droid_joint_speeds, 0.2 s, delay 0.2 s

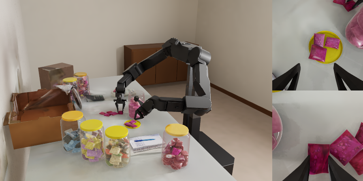R joints -54 19 74 -61 -52 28 48, 515 -22 13, 16 44 -89, 94 -35 0, 32. L joints 25 -40 -21 84 49 -39 -59, 473 257 92, 40 -48 -78, -77 -64 -1, 63. Camera 981 1630 809, -32 -88 -34, -94 34 0

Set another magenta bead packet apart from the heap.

[0.12, 0.62, -0.16, -1.10, -0.19, -0.35, 0.23, 0.78, 0.00, 0.00, 0.00, 0.00, 0.00, 0.00, 0.00, 0.37]
